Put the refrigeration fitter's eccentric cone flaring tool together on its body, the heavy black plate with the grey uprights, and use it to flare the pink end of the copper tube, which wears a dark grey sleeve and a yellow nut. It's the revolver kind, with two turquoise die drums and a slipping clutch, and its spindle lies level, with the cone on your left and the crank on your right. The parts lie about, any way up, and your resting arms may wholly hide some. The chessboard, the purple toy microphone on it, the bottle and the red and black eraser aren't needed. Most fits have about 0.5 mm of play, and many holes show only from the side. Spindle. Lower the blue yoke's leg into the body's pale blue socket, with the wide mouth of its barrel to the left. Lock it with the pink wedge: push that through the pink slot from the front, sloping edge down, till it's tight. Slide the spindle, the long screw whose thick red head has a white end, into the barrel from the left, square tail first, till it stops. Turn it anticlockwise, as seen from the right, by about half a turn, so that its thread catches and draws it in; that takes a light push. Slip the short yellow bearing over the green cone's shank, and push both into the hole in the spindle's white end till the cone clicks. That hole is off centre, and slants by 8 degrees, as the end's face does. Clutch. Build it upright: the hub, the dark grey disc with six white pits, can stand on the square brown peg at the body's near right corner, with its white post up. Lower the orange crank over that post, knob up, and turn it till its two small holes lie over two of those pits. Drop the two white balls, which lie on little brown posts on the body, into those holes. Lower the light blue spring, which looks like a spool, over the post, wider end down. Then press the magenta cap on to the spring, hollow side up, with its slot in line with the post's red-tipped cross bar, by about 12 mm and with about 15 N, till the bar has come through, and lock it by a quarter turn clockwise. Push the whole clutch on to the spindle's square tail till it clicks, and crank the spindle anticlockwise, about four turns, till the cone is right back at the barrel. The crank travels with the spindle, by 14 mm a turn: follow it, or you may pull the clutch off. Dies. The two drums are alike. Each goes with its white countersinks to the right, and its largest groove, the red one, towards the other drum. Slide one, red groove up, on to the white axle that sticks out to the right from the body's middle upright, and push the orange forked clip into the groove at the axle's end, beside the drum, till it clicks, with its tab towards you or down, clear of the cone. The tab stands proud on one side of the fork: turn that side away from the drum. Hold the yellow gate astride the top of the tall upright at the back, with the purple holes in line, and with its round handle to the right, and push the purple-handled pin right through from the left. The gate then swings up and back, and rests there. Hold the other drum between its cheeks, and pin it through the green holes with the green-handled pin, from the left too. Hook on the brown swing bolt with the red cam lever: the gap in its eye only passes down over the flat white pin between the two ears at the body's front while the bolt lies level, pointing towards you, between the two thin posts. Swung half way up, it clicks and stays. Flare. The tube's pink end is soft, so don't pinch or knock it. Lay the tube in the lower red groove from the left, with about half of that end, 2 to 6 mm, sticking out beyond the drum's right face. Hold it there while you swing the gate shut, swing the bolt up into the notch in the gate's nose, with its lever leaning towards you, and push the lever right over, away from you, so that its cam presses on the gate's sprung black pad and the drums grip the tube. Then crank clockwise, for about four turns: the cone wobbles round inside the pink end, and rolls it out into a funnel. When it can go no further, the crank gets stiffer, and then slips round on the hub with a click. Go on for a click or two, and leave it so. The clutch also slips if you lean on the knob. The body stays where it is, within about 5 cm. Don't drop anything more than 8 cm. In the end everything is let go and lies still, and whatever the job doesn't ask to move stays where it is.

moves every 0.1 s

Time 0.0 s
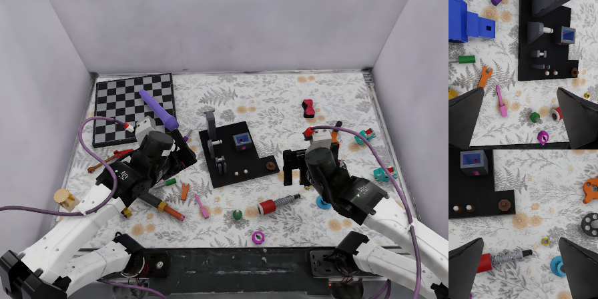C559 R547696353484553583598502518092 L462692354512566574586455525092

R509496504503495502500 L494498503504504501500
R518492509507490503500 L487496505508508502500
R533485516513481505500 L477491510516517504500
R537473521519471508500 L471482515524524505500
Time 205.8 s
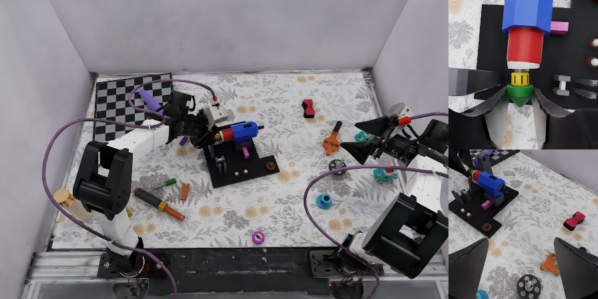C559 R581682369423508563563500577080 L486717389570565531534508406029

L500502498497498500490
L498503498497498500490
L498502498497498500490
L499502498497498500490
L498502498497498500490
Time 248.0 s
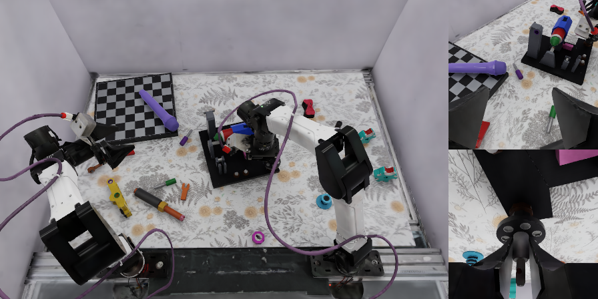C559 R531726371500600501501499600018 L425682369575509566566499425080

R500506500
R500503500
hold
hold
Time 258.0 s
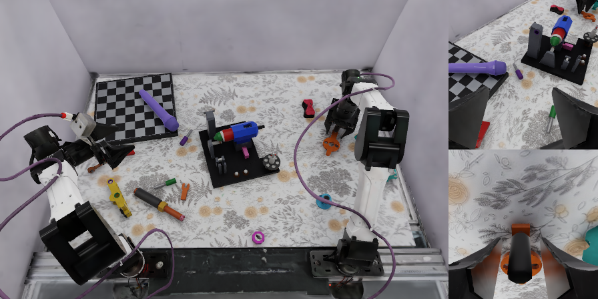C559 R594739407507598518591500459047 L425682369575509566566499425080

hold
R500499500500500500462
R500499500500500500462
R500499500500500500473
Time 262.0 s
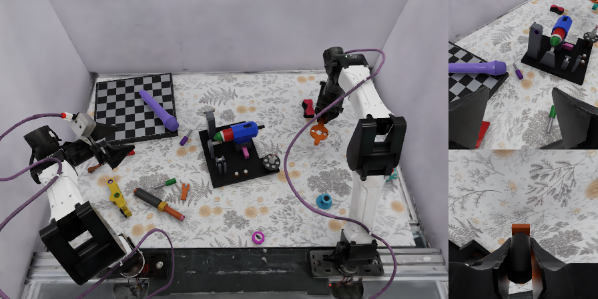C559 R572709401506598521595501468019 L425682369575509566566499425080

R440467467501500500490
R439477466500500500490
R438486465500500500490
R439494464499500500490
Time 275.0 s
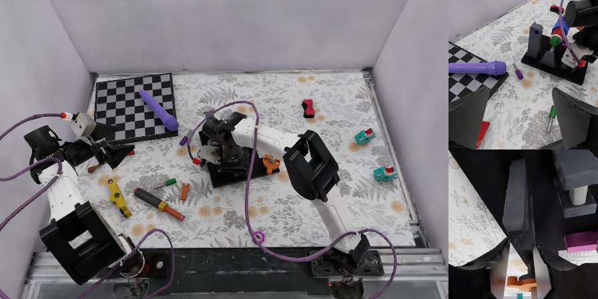C559 R508734365500600500501500600028 L425682369575509566566499425080

R500503501
hold
hold
hold
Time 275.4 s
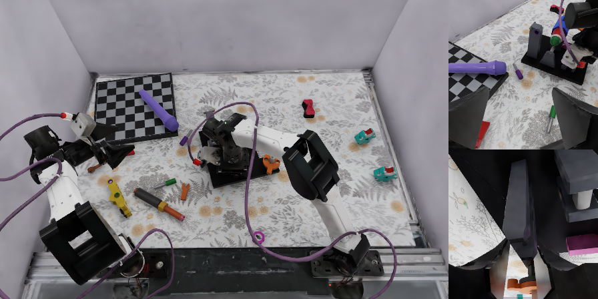C559 R509735365500600500501500600028 L425682369575509566566499425080

R499499502
R500499501
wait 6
R500499501501500500479
R500499501501500500479
R500499501500500500486
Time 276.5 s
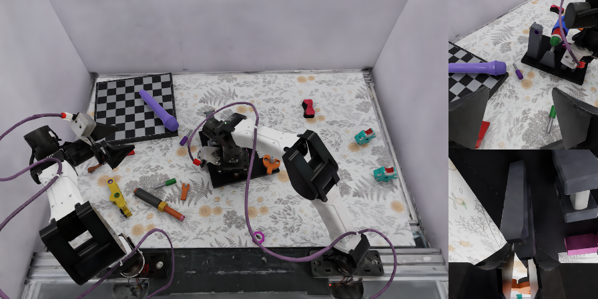C559 R509735366500600500501500600015 L425682369575509566566499425080

R500499500500500500493
R500499500500500500493
R499499500500500501493
R500497500
R500494500
R499489499
R499484500
R498477500
R498469500
R498470500
R498476500
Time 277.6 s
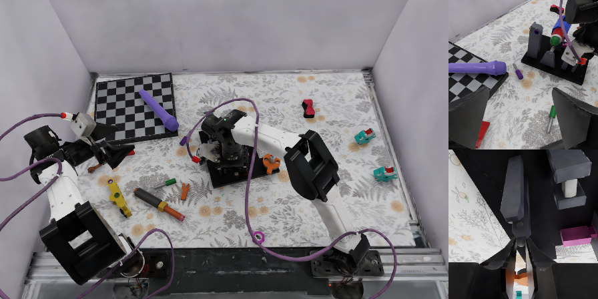C559 R508731366500600500501500600011 L425682369575509566566499425080

R500483498
R500500500500500500500
R500500500500500500504
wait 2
R506495503500503500500
R513491507500506501500
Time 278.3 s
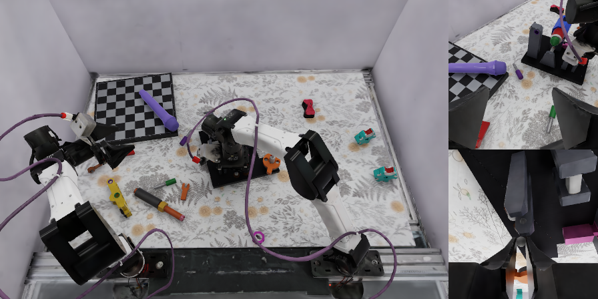C559 R509731366501600499501501600011 L425682369575509566566499425080

R525483511500511501500
R535475516500516501500
R541468516501519501500
R542464514501520502500
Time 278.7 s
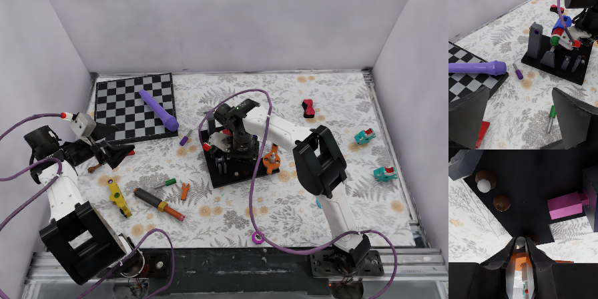C559 R517728371501600499512501599011 L425682369575509566566499425080

R532473508501516501500
R523485504500512501500
R512493499499507500500
R507497497499504500500
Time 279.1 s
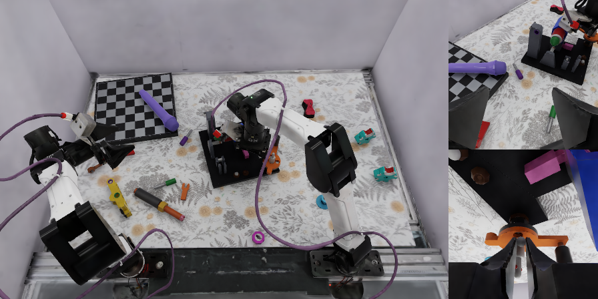C559 R524723374500600501525499597011 L425682369575509566566499425080

R505497496
R504497496
R504497496
R504496497
R504496497
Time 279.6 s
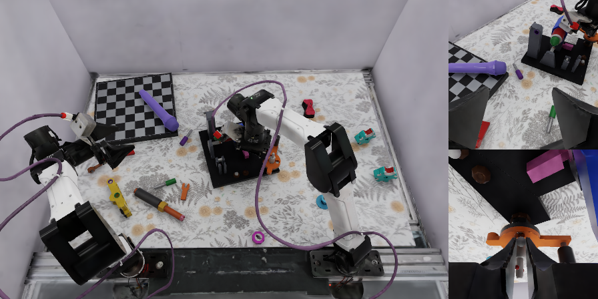C559 R525723373501600500526500597011 L425682369575509566566499425080

R503495499
R502495499
R500497500
hold
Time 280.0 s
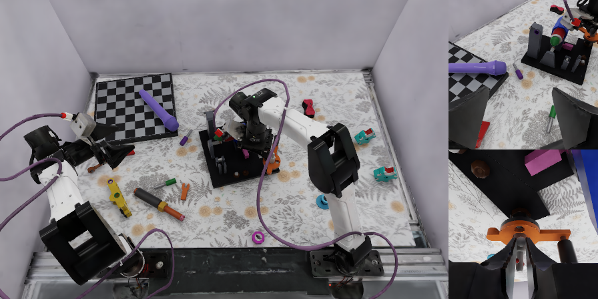C559 R526722373500600500527499596011 L425682369575509566566499425080

hold
R499501500
R498501500
R499502500
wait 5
R499504500
R499507500
R499508500
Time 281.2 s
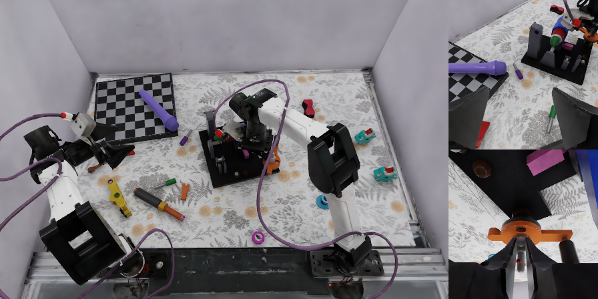C559 R526722373500600500527500596011 L425682369575509566566499425080

R498510500
R498511501
R497511501
R497508502
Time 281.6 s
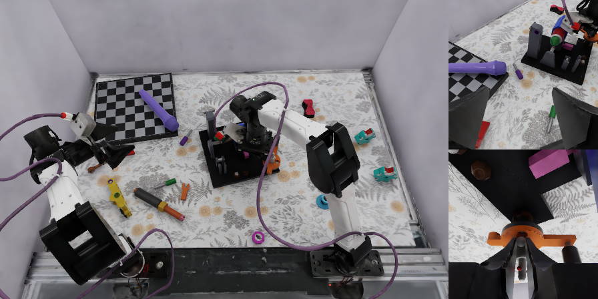C559 R526724373500600499527500596011 L425682369575509566566499425080

R497505502
R497504501
R498504501
R498504501
R498504500
R499503500
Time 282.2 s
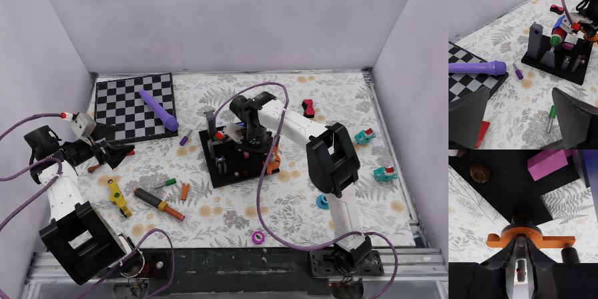C559 R526725373500600500527500596011 L425682369575509566566499425080

R499503499
R500503500
R500502500
R500502500
R500502500
R500502500
R501502500
hold
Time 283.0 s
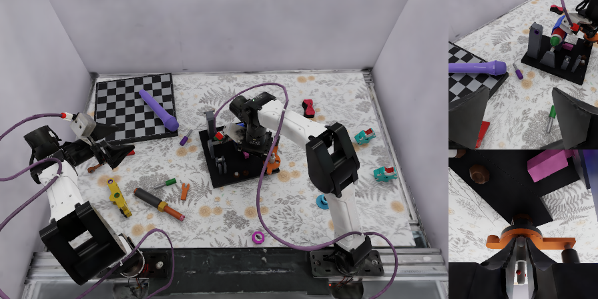C559 R526725373500600500527500596011 L425682369575509566566499425080

hold
hold
hold
R500500500500499500514
R500500500500499500510
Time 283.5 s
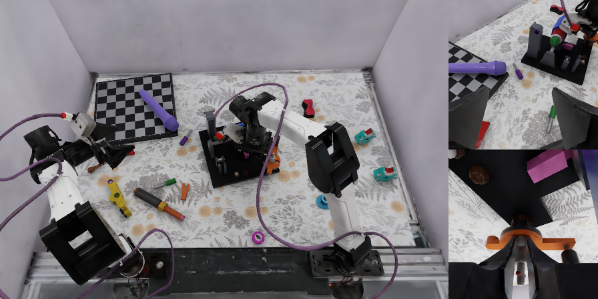C559 R526725373500600500527500596017 L425682369575509566566499425080

R500500500500499500508
hold
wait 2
R492493502
R484485503
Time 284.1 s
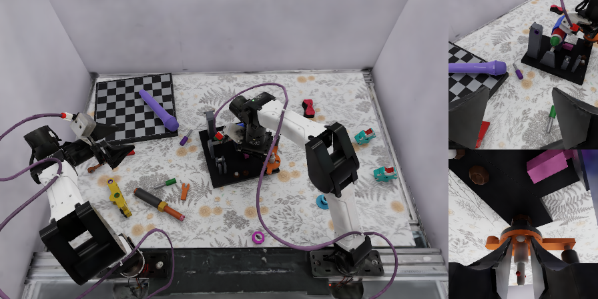C559 R526725373500600500527500596021 L425682369575509566566499425080

R478478506
R475472505
R484477499
R494485494
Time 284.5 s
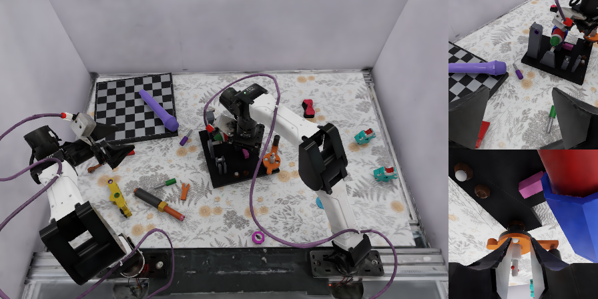C559 R518720377498600502526498597021 L425682369575509566566499425080

R502492492498502498500
R502494494498502499500
R500494496
R499494497
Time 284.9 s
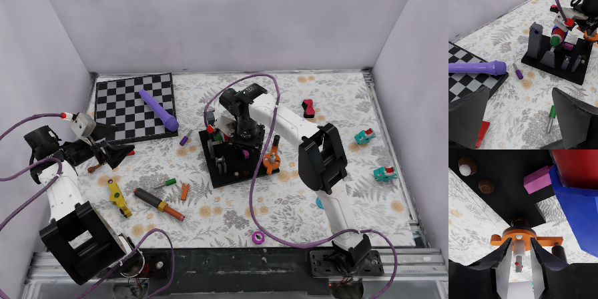C559 R519720375500600500527500596021 L425682369575509566566499425080

R499495498
R498495500
R497497500
R497497500
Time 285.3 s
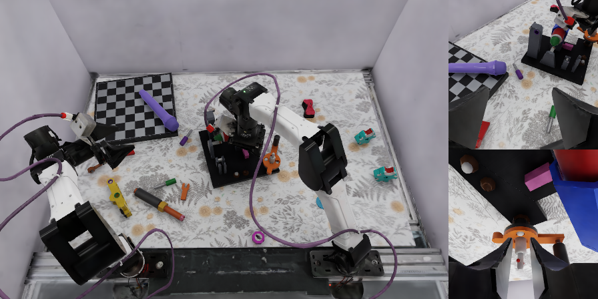C559 R519719375500600500528500596021 L425682369575509566566499425080

R498499500
hold
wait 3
R496501498501496504500
R493502495501492508500
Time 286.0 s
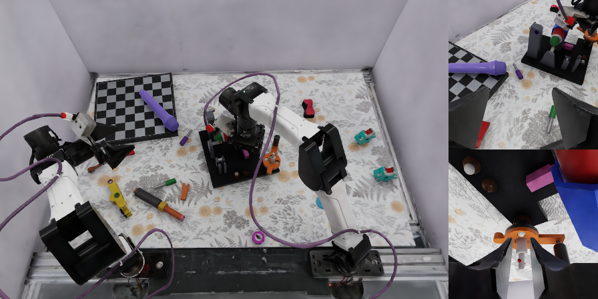C559 R519719375499600499527501596021 L425682369575509566566499425080

R487505490501484516500
R483503487502477523500
R476497488504472530505
R469495491506469535505
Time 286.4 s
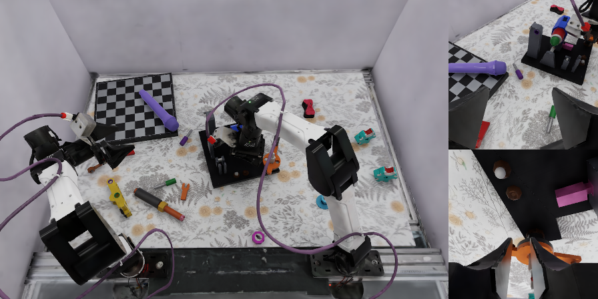C559 R516723368484599493510509599023 L425682369575509566566499425080

R466498493507468536500
R466503492506469535500
R467509494506475529500
R468512497506481523500
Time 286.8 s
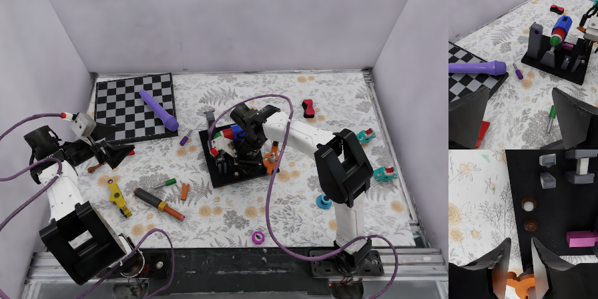C559 R509727363461591487483507598025 L425682369575509566566499425080

R476506502506488516500
R483500504505492512500
R490497504504495508500
R494498501503496506500
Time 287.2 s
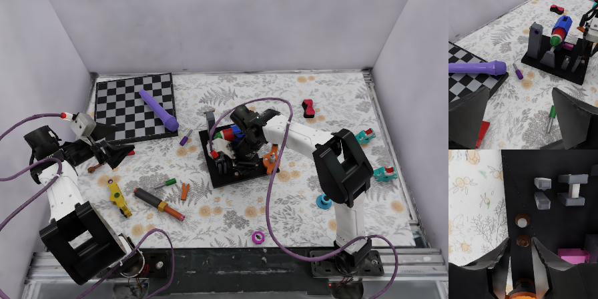C559 R505728364454588487477502597025 L425682369575509566566499425080

R497498500502497504500
R498499499502497504500
R499498499501498503500
R499497500501498502500
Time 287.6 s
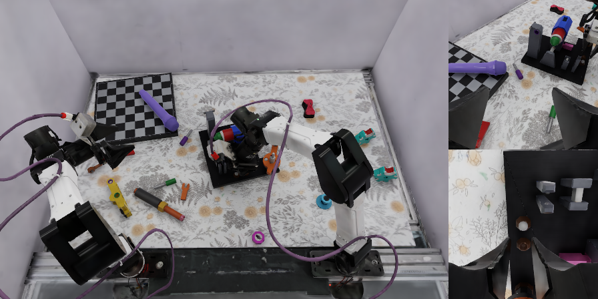C559 R504729363453587486475502597025 L425682369575509566566499425080

R499494502
R499494502
R500495502
R500497502
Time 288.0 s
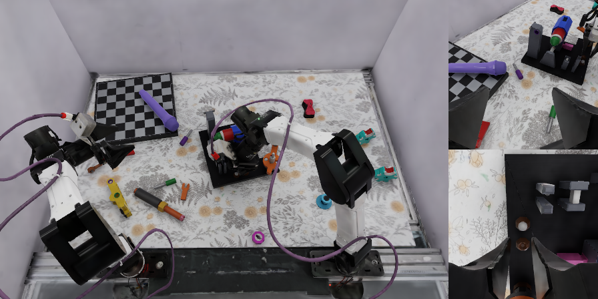C559 R504728363452587486474501597025 L425682369575509566566499425080

R501498501
R500500501
hold
R498504500
R496507500
R494509500500501500500
R494511501
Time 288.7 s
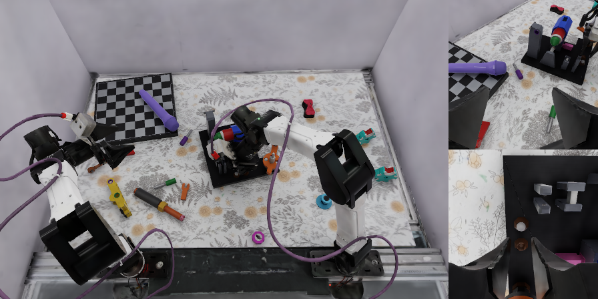C559 R503728364451586488474499597025 L425682369575509566566499425080

R494514499
R494517497
R495520496498502498500
R496521495497502498500
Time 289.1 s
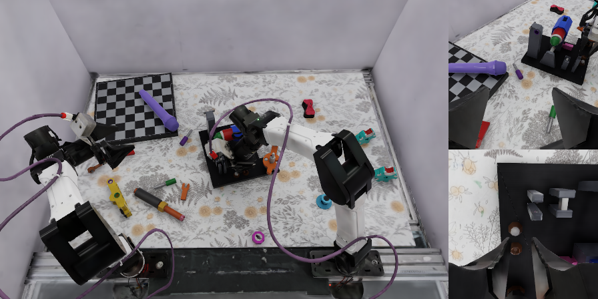C559 R501727365449585490473496596025 L425682369575509566566499425080

R499522494497502497500
R501521494496502496500
R502521493496502496500
R502520494496502496500
